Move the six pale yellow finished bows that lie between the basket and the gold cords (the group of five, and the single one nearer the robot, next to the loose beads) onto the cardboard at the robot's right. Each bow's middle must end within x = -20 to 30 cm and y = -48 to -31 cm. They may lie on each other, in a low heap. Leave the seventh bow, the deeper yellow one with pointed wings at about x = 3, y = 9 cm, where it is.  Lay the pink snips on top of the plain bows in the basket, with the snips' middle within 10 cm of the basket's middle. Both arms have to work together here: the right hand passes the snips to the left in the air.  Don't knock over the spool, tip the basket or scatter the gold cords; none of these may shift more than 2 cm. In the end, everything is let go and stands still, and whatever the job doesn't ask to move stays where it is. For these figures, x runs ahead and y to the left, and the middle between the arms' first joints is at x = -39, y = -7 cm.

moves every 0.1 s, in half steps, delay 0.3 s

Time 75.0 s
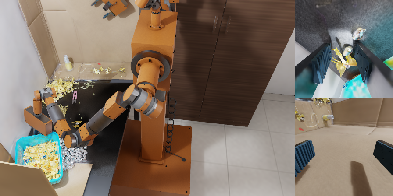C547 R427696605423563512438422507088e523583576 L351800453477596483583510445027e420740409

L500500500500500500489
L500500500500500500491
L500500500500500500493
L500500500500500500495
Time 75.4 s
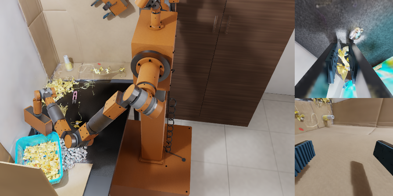C547 R427696605423563512438422507088e523583576 L351800453477596483583510445011e420740409

L500500500500500500495
L500500500500500500495
L504488501500500500504
L510478503
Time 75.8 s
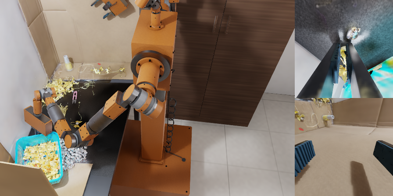C547 R427696605423563512438422507088e523583576 L351800453477596483583510445008e420740409

L506484503
L500496502
hold
hold
L508474513
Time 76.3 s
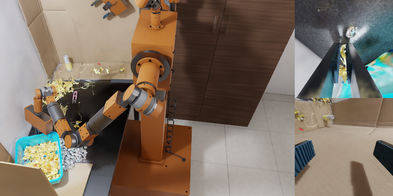C547 R427696605423563512438422507088e523583576 L353798453477596483583510445008e420740409

L516448526
L528430543508498499500
L542424553515496494500
L546426554527492488500
L544428553532490485504
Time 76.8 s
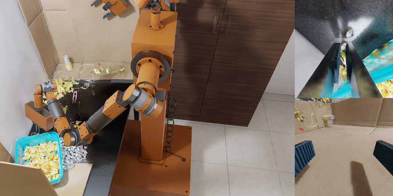C547 R427696605423563512438422507088e523583576 L356789458478596484584510446006e419739411

L541430549532490485500
L539434547530490486500
L522462527517496494500
L503490508
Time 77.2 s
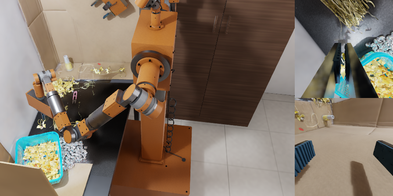C547 R427696605423563512438422507088e523583576 L366774469489599504588512454005e419738415

hold
hold
hold
L502512498496500499508
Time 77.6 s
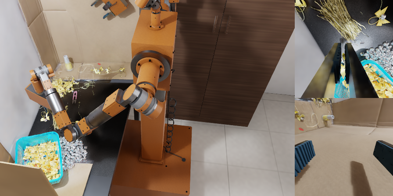C547 R427696605423563512438422507088e523583576 L369769473492599512589513457005e419738417

L503524495492498499500
L503528495490498501500
L504528497490500501500
L504528497490500501500
L504526497492500501500
L503526495492500501500
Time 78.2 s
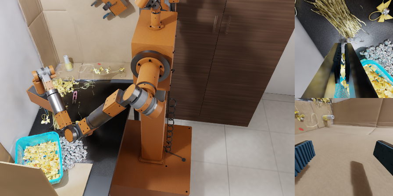C547 R427696605423563512438422507088e523583576 L369774472491599506589511457005e420739417

L503528495490500501500
L503528495490500499500
L503528495490498499500
L504528497490498501500
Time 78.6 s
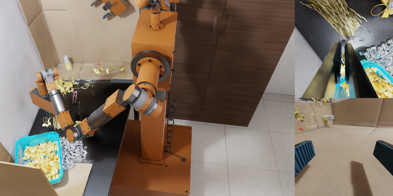C547 R427696605423563512438422507088e523583576 L370779471490599499589509456005e421740418

L504528497490500501500
L503528495490500501500
L502524498492500501500
L504524497492500499500
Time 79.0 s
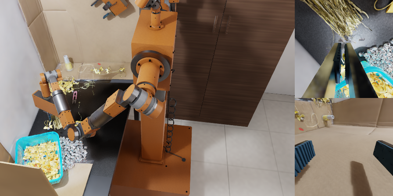C547 R427696605423563512438422507088e523583576 L370785470489599491590506456005e422741419

L503526495490500499500
L503528495490500501500
L504528497490498501500
L504524497492498501500
